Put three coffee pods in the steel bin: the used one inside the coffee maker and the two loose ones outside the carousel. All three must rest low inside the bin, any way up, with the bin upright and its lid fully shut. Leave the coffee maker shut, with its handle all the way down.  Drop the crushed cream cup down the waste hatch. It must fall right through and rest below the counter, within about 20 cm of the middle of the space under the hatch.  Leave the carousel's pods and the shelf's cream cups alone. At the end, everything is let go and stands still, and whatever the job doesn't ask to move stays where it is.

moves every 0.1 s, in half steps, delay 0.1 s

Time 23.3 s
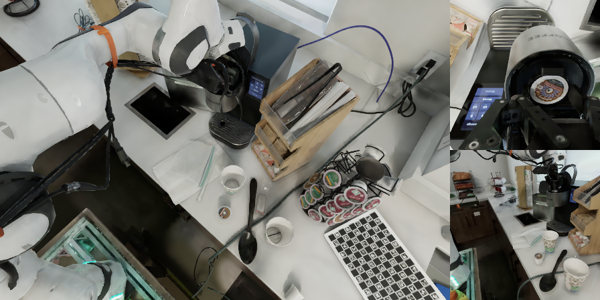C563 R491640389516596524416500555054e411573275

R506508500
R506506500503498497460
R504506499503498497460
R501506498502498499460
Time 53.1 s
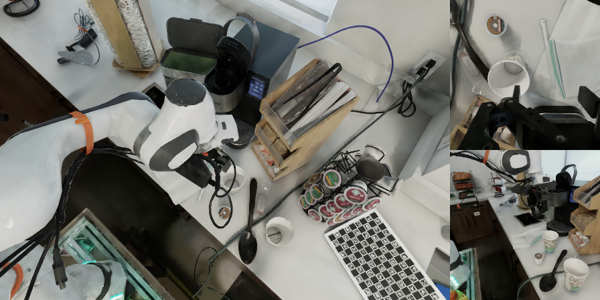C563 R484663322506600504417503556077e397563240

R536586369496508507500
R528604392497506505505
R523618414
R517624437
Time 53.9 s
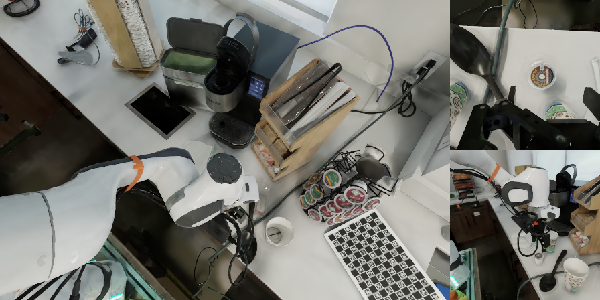C563 R494690295500600499422501563084e405564244

R496526493503496497500
R493512496505496496500
R493506496505496496500
R493504496505496496500
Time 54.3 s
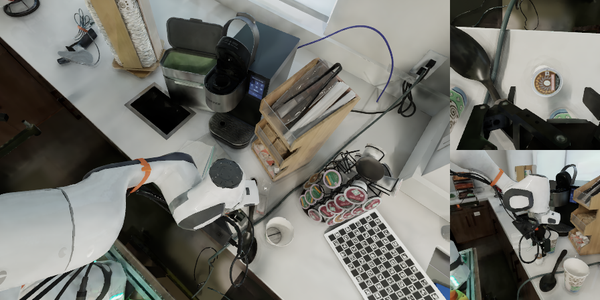C563 R494694294500600498422501562084e408565246

R493504496505496496500
R491504496
R489502497
R489498499
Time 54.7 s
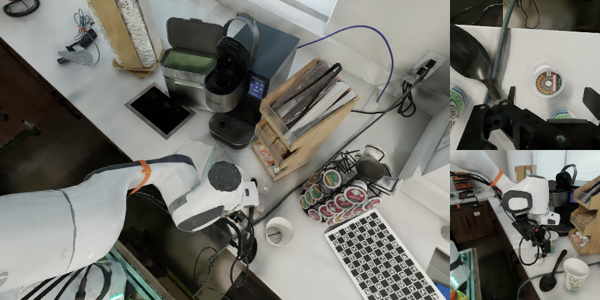C563 R495695294501600500421501561084e408565246

R492494500
R494494502
R498496501
hold
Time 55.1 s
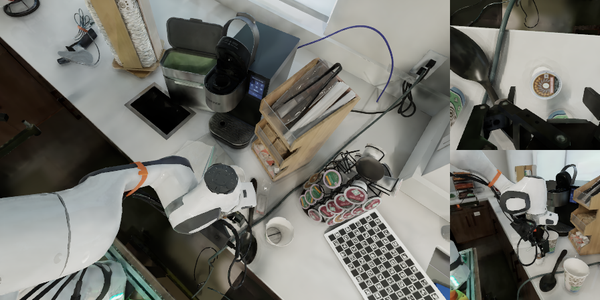C563 R493695294502600501421501561084e406565245

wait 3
R502518501
R503534503
R505548503
R507560504
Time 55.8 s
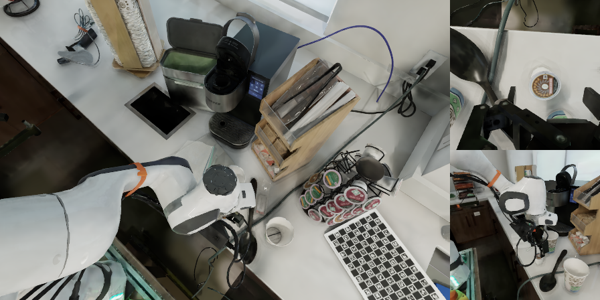C563 R493696294502600501421501561084e407565245

R509558504
R511552503
R509536504
R509522504
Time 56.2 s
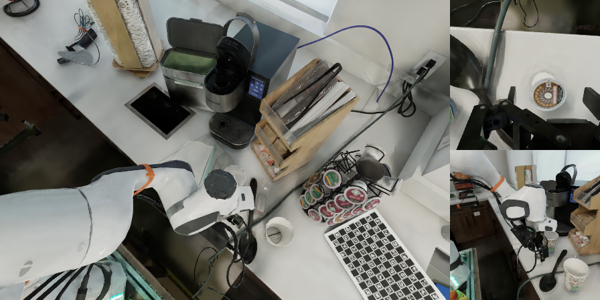C563 R493703294502600501421501561084e410566249

R509512504
R510506505
R508506506
R507506504
R507506504498500501460
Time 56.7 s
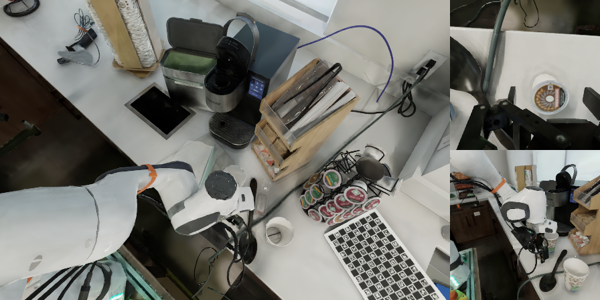C563 R493705294502600501421501561084e411566250

R507504504498500501460
R507504504500500500460
R505502503500500500460
R502500501500500500460
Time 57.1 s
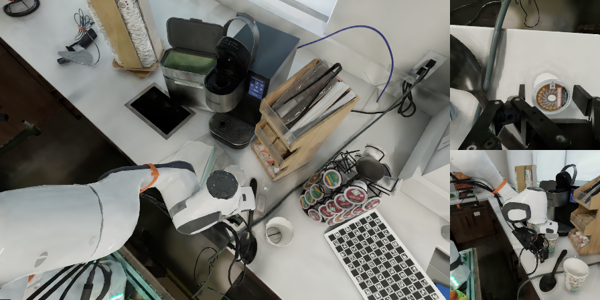C563 R494705294502600501421501561058e412566251

R501498502500500500460
R498500501501500502460
R498500501501500502460
R498500499501500502460
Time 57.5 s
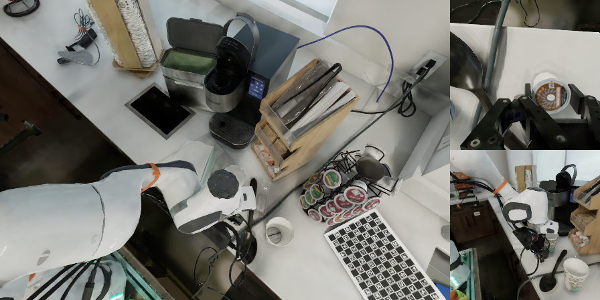C563 R494705294502600501421501561049e413567251

hold
hold
hold
hold
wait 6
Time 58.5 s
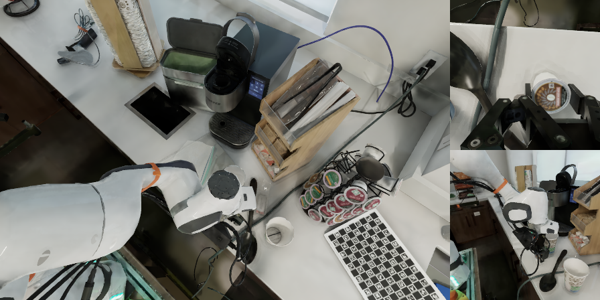C563 R494705294501600501421500561049e413567251

hold
hold
hold
R498472501
R498442501
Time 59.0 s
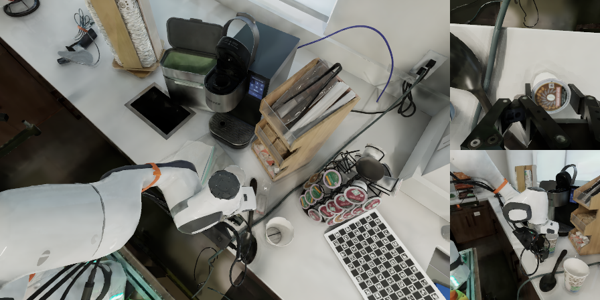C563 R494705294501600501421500561049e412566251

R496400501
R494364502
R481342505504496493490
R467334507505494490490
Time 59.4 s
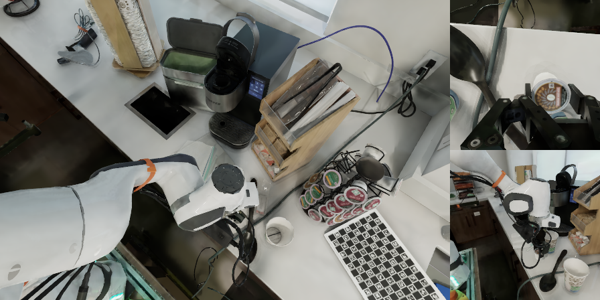C563 R494695295498600501420498560049e408565246

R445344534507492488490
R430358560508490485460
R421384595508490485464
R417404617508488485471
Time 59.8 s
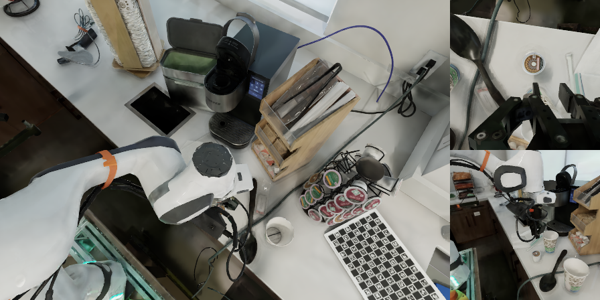C563 R487673302501600507416497554024e396563235

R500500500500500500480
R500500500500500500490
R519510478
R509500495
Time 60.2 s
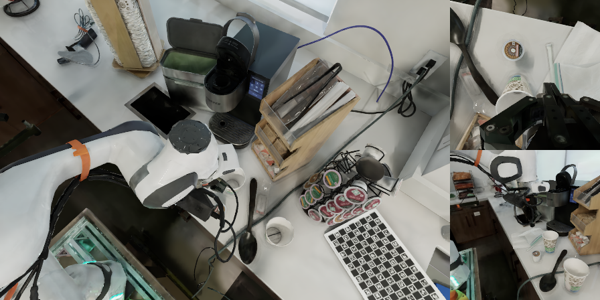C563 R481668309502600508414497551000e392564232

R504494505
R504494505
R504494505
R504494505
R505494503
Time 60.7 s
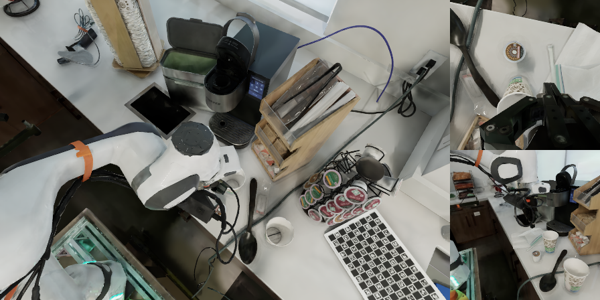C563 R481668308501600508414497550000e392564232

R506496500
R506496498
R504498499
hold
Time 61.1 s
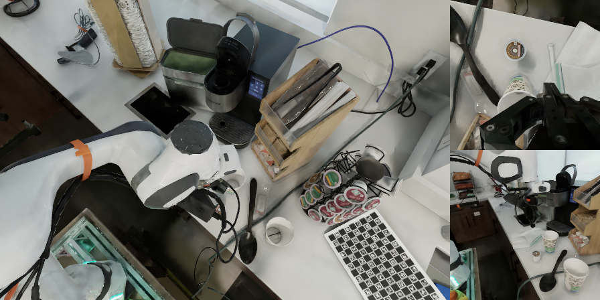C563 R482667309502600508414498550000e392564233

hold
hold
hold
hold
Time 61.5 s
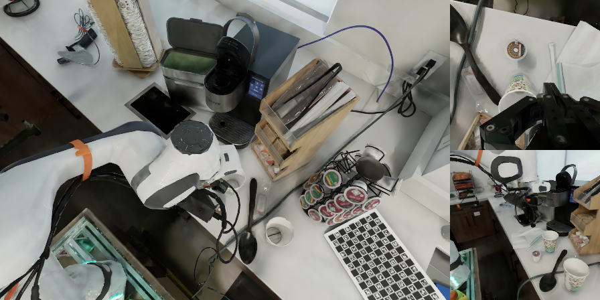C563 R482667309502600508414498551000e392564233

hold
hold
R502508493498504501515
R506516486496506501515
R509524481494508502529
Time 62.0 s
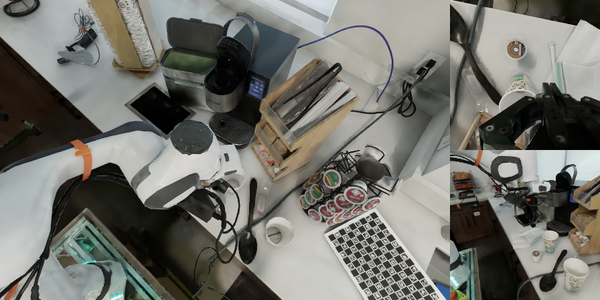C563 R482667309503600508414498552007e392564233

R512530478494508502519
R516538477492508502531
R518544476490508503525
R521552473490508501532
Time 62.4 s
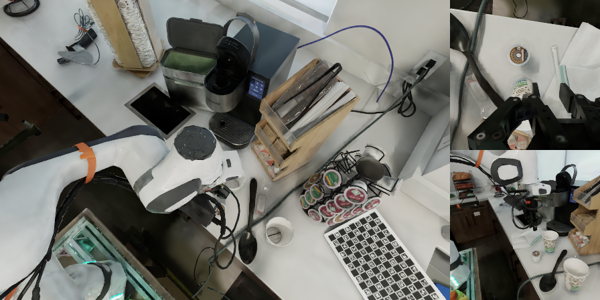C563 R483670306502600507417497555035e392563233

R523556473490508501523
R526572468490508501529
R527584465490508501520
R529598463490506501522
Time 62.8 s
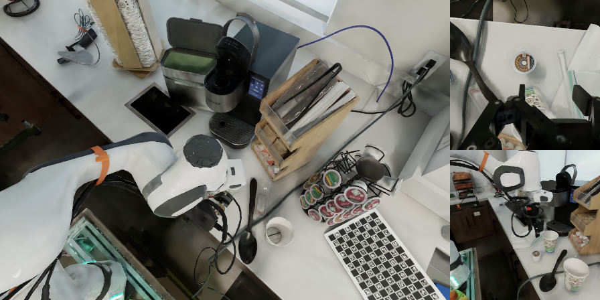C563 R485677303501600505420497559065e396563237

R527608465490504501517
R523596471492502500508
R521584477492500500500
R514554484494498500500
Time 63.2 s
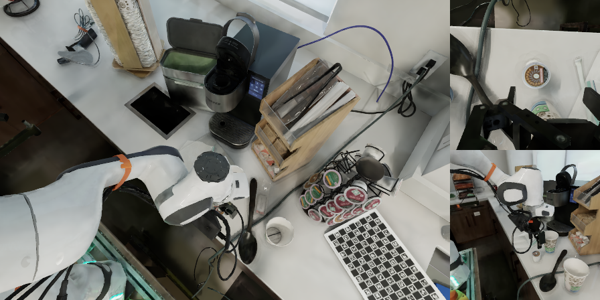C563 R488690299500600503422498563084e402564242

R511532488496496499500
R508514491
R508508491
R506506492
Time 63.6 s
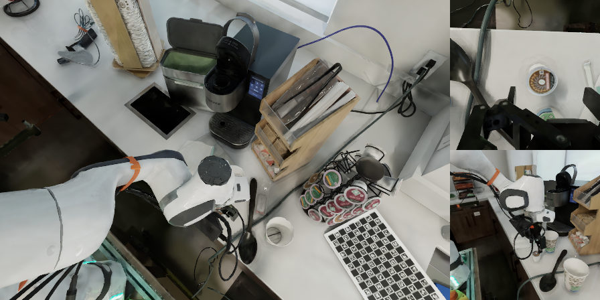C563 R488694299500600502422499563084e405564245

R506506492
R506506492
R504506493
R503506497
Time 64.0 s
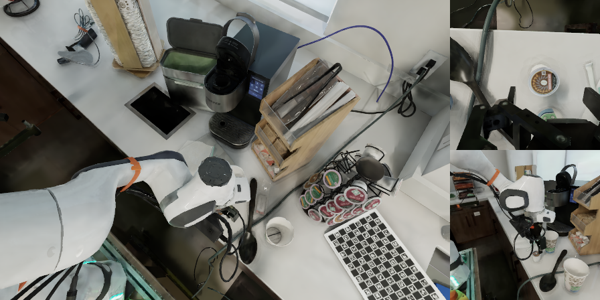C563 R489695298500600501422500563084e405564245

R502504499
hold
hold
hold
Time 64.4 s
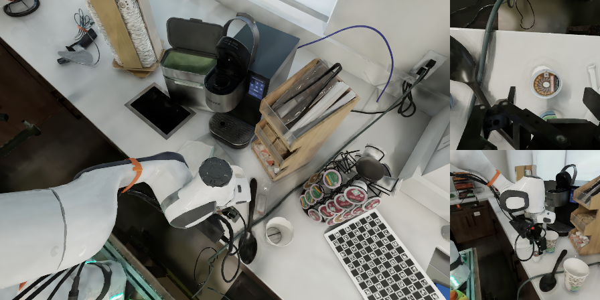C563 R489695297500600500421500562084e405564245

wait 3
R501514502
R502530501
R501546502
R500558500
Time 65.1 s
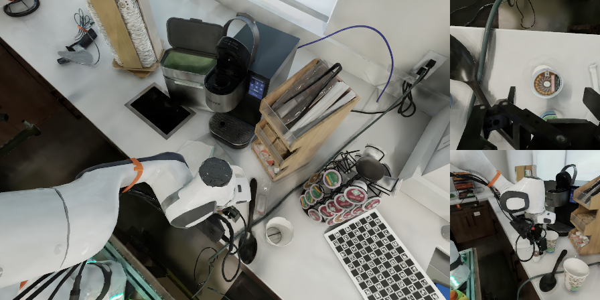C563 R490697297501600500421501561084e406565246

R496556501
R494548502
R495532504
R493516504
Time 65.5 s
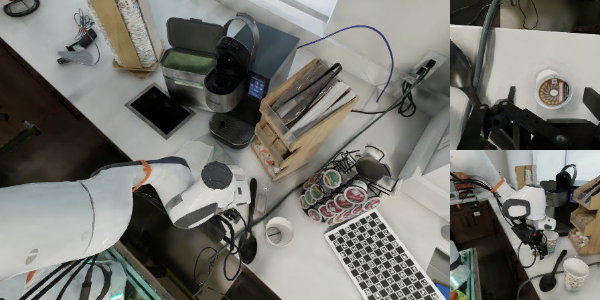C563 R490704297501600499421502561084e411566250

R493506504
R493502506
R493500506
R491500505
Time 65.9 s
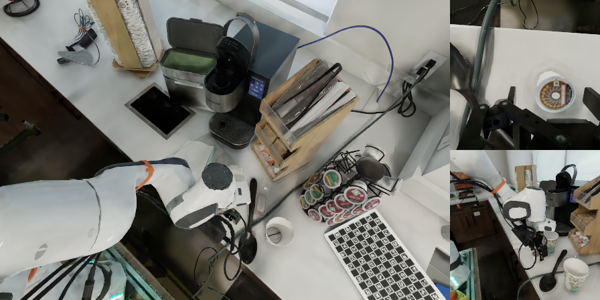C563 R491706297501600499421502561084e412566251

R493500504502502501460
R494500502502502501460
R494500500500500500460
R496500499500500500460
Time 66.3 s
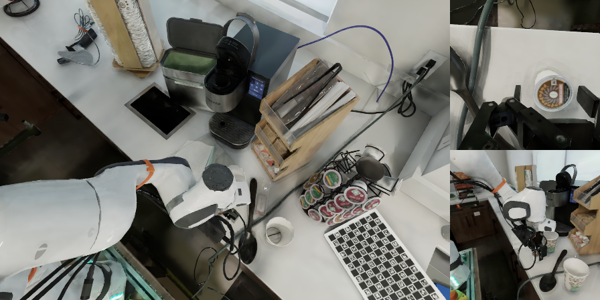C563 R490706298500600500421500562067e412566251

R496500499500500500460
R498500499500500500460
R498500499500500500460
R498500499500500500460
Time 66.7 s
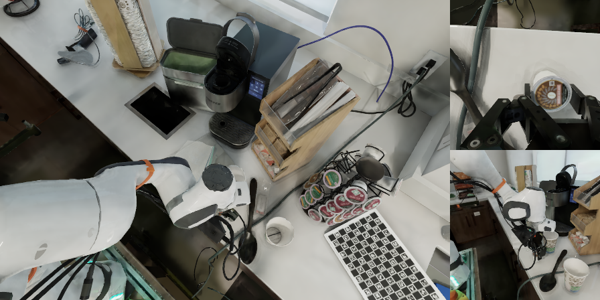C563 R490706298500600500421500562050e412566251

R498500499500500500460
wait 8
R500472500
R500444500
R496404499
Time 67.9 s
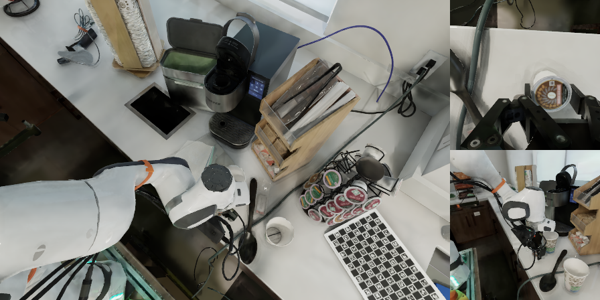C563 R490705298501600501421500562049e410566250

R493372496
R476348490501496498490
R460340484503494495490
R439348499505492495490
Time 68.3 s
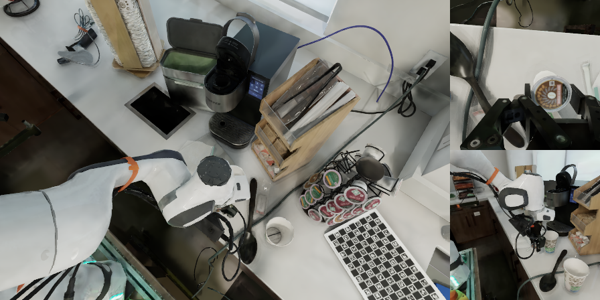C563 R488690298500600503420499559049e402564242

R425362513504492493490
R415384553504490493490
R413400587506488492490
R415418618506488492490
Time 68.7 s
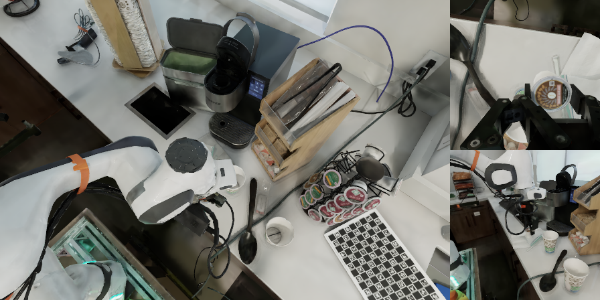C563 R478670303504600508416499554049e388564230

R420430635507488494490
R427436646507490496490
R435434652507490496490
R441434658508492498490
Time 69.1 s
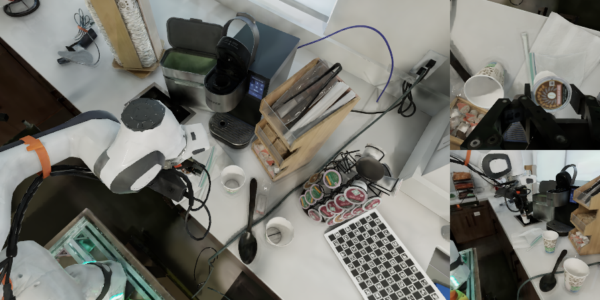C563 R465660323508599513411501545049e385565227

R445436663508492498490
R451440670506490498490
R454444675506490498490
R458446682508490498490
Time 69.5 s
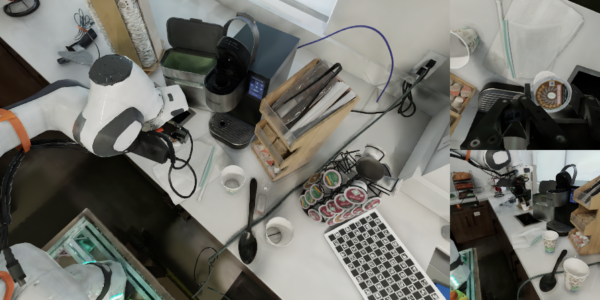C563 R454651344510598519407502538049e387564232

R460448686508490498490
R465450691508490498490
R468450694508490498490
R483456694507492496490
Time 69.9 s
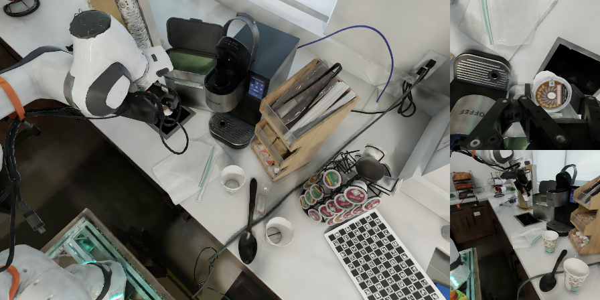C563 R445643368511596525405503530049e392563243

R495464693505492495490
R517478682501496496490
R533490674497498497490
R549504657492502500490
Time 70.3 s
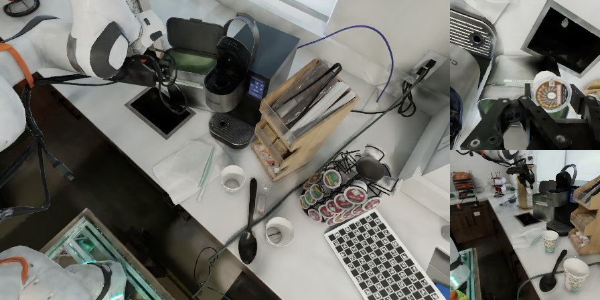C563 R442636392512594531403504523049e399566258

R560512643490504501490
R564516629488506501490
R566518621487506499490
R562518609489506499490
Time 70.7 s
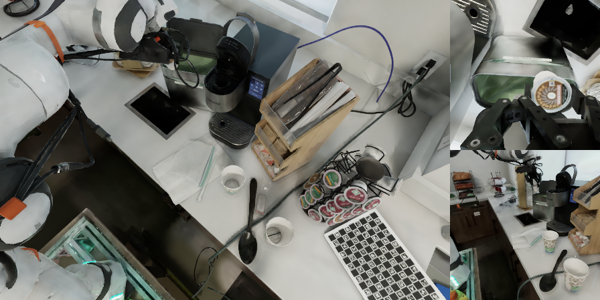C563 R448637410511595529403505522049e407573276

R560520601489506499490
R555528590489508499490
R553534583489508499490
R546556574487506499490
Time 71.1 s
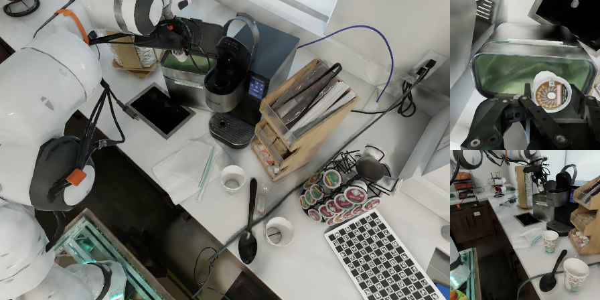C563 R455640422511596525403505522049e413584290

R541576565485506500490
R535594550485506498490
R527606538485506498490
R522608525485506498490
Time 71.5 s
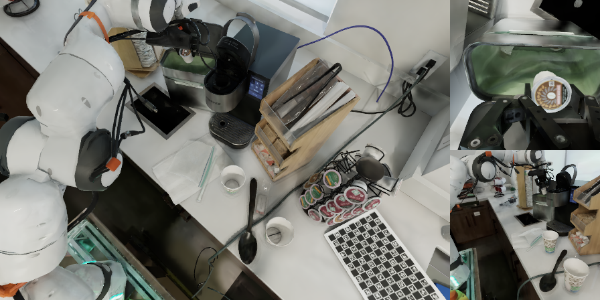C563 R458650429509598520403505522049e417598302

R516604514485506498490
R517596508487506498490
R516590504489506497490
R515586502489506497490
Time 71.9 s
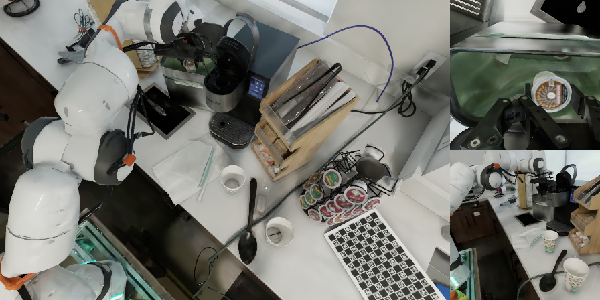C563 R459666431508599514403505522049e418607308

R516582504491506496490
R517578508493506496490
R517576508494506493490
R517566510498504492490
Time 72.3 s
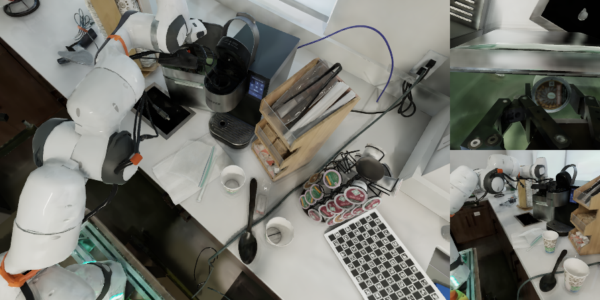C563 R459677431506599509403504522049e419612310

R515560510498504492490
R514552506498506494490
R514550504498506494490
R515538502500506494490
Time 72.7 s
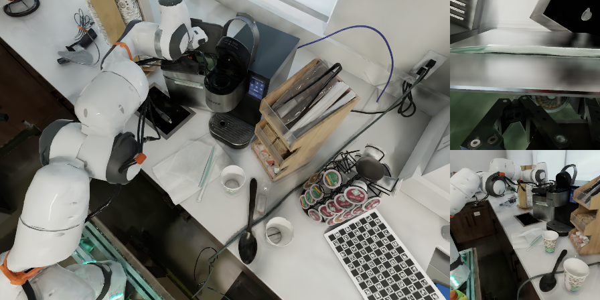C563 R459684432506599509402504522049e419615311

R515528500498506494490
R514518498498506494514
R514512498498506494512
R514512498498506494512
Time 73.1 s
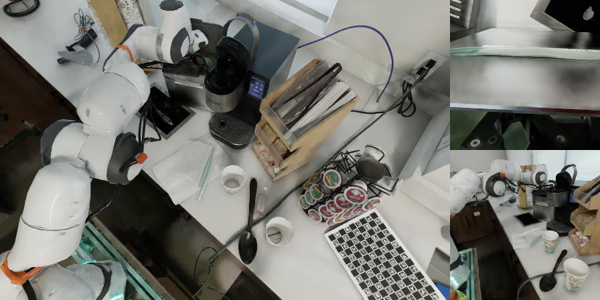C563 R459687432507599509402504522051e419616311

R514512498498506494507
R510512499498506494500
R506510500
R501508502
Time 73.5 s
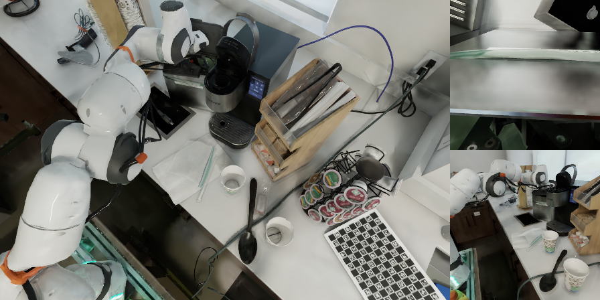C563 R461688432509599508403506523061e419616311

R499504502
hold
hold
hold
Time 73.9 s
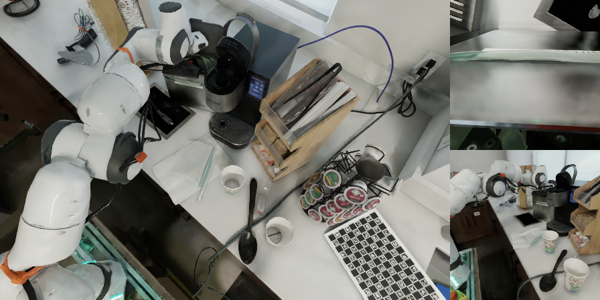C563 R460689432510599508403508524061e419616312

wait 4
R500472500
R500446500502500499500
R499420498502498501500
R496402493502498501500
R492390486
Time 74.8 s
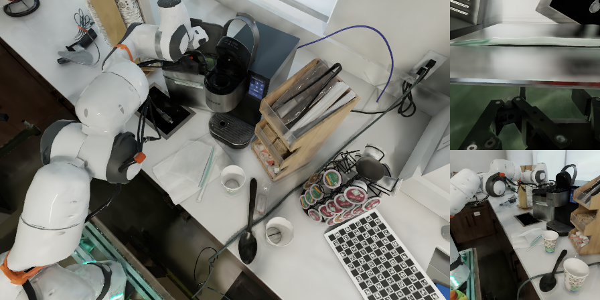C563 R462682434511599511404508525061e419615311

R489386484501498502500
R487382483504496501500e493448477
R485378484507496502500
R488374479511496501495
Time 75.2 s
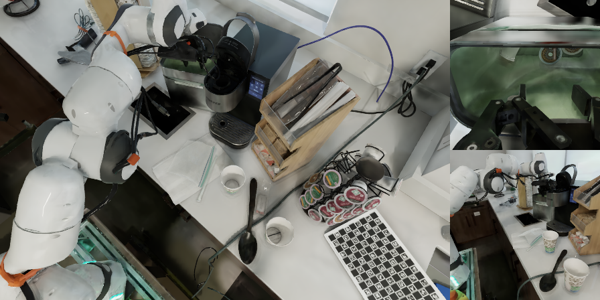C563 R462665434513598516404509526061e418611310

R488370472513496501495
R496374466516500499479
R502380462522504498484
R505396459524508497468
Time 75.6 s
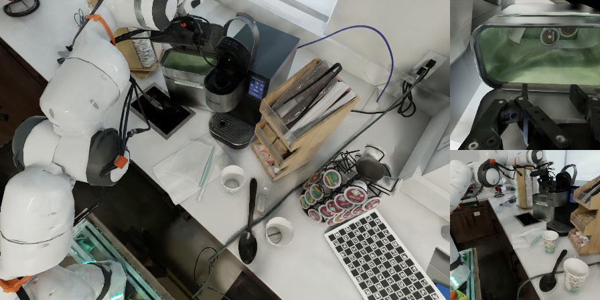C563 R464645434517595525404510527051e417601305

R503410453522510498477
R510412456525512499469
R518408460529514498479
R540406472534516495476
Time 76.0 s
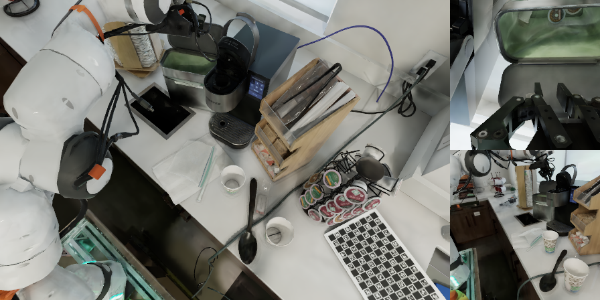C563 R468628432523590538406509534021e416589295

R556404484538518493481
R572412498538520493491
R582418512538520493500
R591426520535518492500
